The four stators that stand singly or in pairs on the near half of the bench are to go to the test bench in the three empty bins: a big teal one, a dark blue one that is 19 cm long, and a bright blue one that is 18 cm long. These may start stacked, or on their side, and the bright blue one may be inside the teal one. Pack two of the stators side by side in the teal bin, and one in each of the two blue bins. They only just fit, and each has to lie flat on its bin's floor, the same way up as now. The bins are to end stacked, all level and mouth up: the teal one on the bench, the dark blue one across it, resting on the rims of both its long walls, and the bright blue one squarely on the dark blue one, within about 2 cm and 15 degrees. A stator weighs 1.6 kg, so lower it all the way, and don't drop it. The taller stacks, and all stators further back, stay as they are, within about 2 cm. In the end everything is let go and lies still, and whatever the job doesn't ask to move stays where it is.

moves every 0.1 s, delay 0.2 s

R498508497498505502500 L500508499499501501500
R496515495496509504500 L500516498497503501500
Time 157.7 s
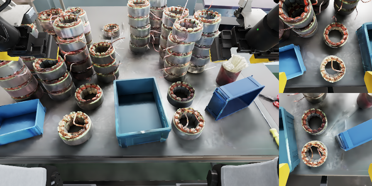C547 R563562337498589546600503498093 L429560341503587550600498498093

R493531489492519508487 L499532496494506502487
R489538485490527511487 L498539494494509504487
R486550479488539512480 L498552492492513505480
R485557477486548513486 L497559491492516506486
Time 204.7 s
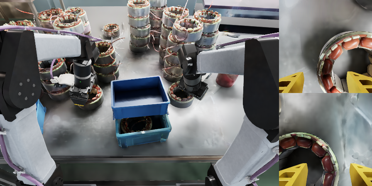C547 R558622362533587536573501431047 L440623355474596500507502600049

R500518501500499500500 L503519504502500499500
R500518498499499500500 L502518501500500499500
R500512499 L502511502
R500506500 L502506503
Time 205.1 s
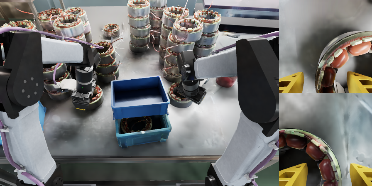C547 R558629362533587536573501431047 L440629355473596500507502600049

R500502501 L503502504
L503501503
R500502500499500499460 L502501503501500499460
R500502500499500499460 L502501502501500499460
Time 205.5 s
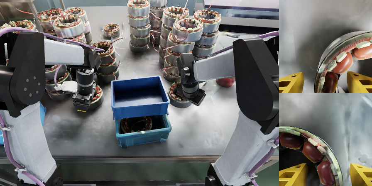C547 R558631362533587536573501431047 L440631355473596500507502600049

R501503497497499498470 L502501502501500499471
R500503496497499499470 L502500500500500499473
R500503496497499499470 L502500500500500499473
R500503496497499499490 L502500500500500499473
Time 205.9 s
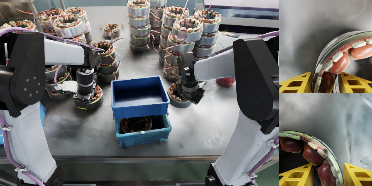C547 R558630363532587538572503431031 L440631355474596500507501600028

R500503496497499499490
R500503496497499499490
R500503496497499499490
R500503496497499499490
R500503496497499499490
R500503496497499499490
R500496496497499499490 L502493500
R500489496497499499490 L502486500
R500476496497499499490 L502473501
R500462498 L502459501
R500448499 L501446501
R502436502502500497471 L499433504
R505428506506500496472 L496427510507500503490
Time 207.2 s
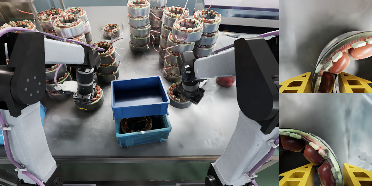C547 R557630361530590532573501431029 L441630353476597496507506600028

R504421513511500496472 L493424518511500505490
R503419521516501497472 L491430520514500505490
R502418528520501498490 L490435517514500505490
R501421534524502498490 L490444512513500505490
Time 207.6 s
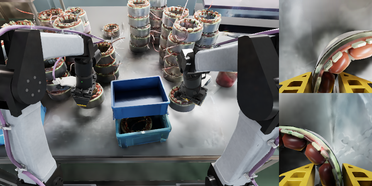C547 R558627353531594517574488434028 L443622352478597489507513599028

R501425537527502499490 L489449510512500505490
R501429536527502499490 L490451511513500505490
R501431534526502499490 L490451514514500505490
R501431534526502499490 L490452516515500505490
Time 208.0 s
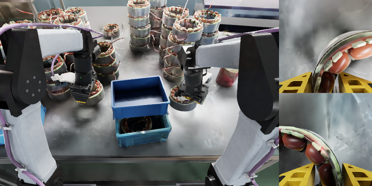C547 R558624353531594514574485435028 L443619352478597488507514599028

R501431534526502499490 L490452517515500505490
R501433534526502499490 L491454516515500505490
R501439530524502499490 L491459514514500505490
R501450524520502499490 L491465510513500504490
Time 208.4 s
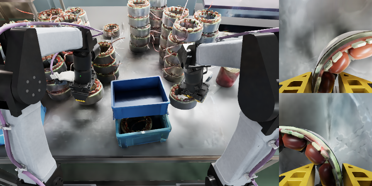C547 R558622354531594515574486434028 L443617352478597488507514599028

R500466516515501500490 L493472506510500503490
R499482510509501501490 L496481504507500501490
R499493507505501501490 L498491505505499501490
R498499506503501501490 L499499507503499500490
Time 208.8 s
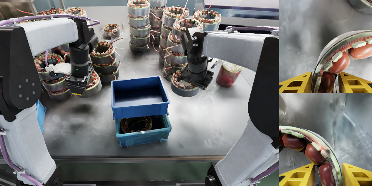C547 R559608360534589531573496432028 L441608354475597496507506600028

R498499506503500501490 L500503507
R499499506503500501490 L501504507
R499499506503500501490 L501503507
R498499506503500501490 L501495507502504499490
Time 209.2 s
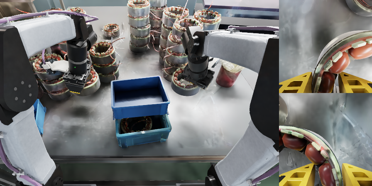C547 R559607360534589532573497432028 L440606354474597498507504600028

R498499506503500501490 L501486506502508498490
R499499506 L501469505502517497490
R499499504 L502454503503525497490
R499500503 L509446498504533496490
L515443493506537496490
L531453487505540496490
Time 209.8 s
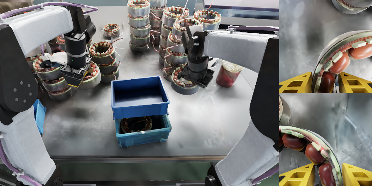C547 R559607361533588534573499431028 L441599357475597505522501598028

L546465485503542496490
L565482486501542495490
L576495490500540494490
L571500494500535494490
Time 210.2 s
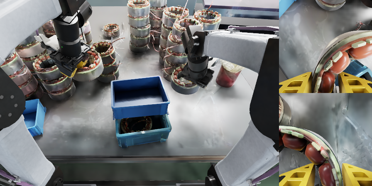C547 R559607361533588534573499431028 L446584353478596516553498585028

L561501497500531493490
L547501500500526494490
L540500503500522494490
L547503502500524495490
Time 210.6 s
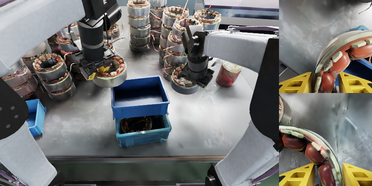C547 R559607361533588534573499431028 L464583347484597519579501561028

L557508500500527496490
L564514498499528497490
L565519499498528496490
L554520505498522496490
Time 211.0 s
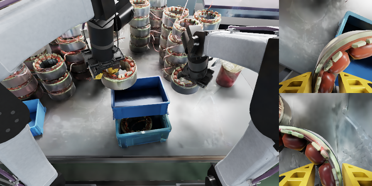C547 R559607361533588534573499431028 L473581345486596523590502543028

L545520509498516495490
L535516512499510494490
L529513513500507493490
L527511513500505492490
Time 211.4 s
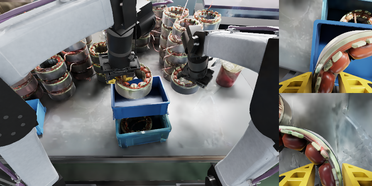C547 R559607361533588534573499431028 L483584341488596523597506524028

L526511512500505493490
L526511511499505493490
L526512511499505493490
L524511510499504493490
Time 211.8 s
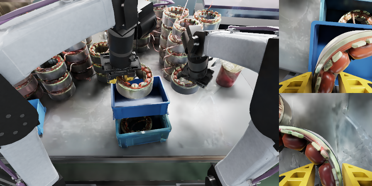C547 R559607361533588534573499431028 L483584342488596524597506523028

L521509507500503493490
L515503504500502494490
L508499501501501495490
L503499500
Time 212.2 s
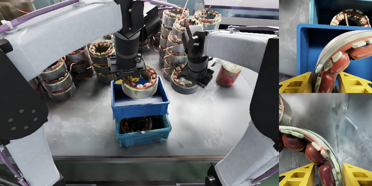C547 R559607361533588534573499431028 L488587344492597523598504519028

hold
L498499499
L498499499
L498502499
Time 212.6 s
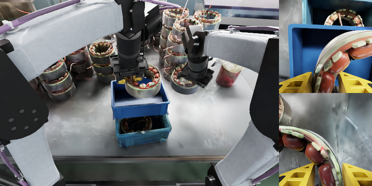C547 R559607361533588534573499431028 L490587345495597523598501519028

L498505499
L498508498499499500490
L498511497
L497511496
L497510496
L497509497
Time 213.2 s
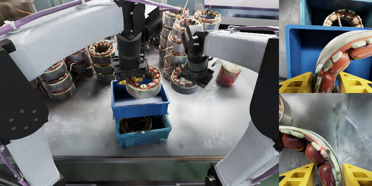C547 R559607361533588534573499431028 L491589345495597524598500519028

L497508497
L497508497
L497508497
L496507496
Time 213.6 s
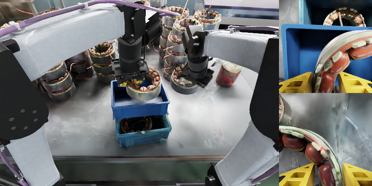C547 R559607361533588534573499431028 L491591345495597523598501518028

L496507496
L496509496
L494509495
L495507495
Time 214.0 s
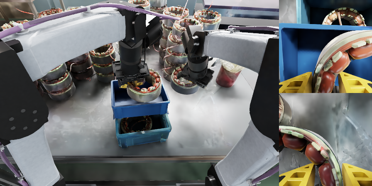C547 R559607361533588534573499431028 L491594345495597523598501518028

L495507495
L495505495
L495505495
L494503494
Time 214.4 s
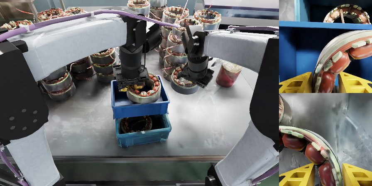C547 R559607361533588534573499431028 L491597345494597522598502518028

L494502494
L494502494
L494501494
L494500494
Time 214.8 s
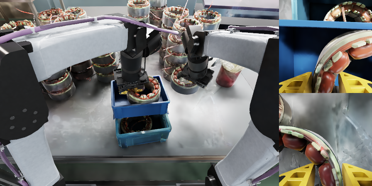C547 R559607361533588534573499431028 L491601345494597521598502518028

L494500494
L494500494
L494499494
L494499494
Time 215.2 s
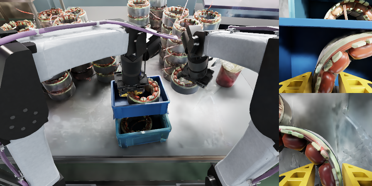C547 R559607361533588534573499431028 L491604345494598521598502518028

L494499494
L494498494
L494499494
L493501493
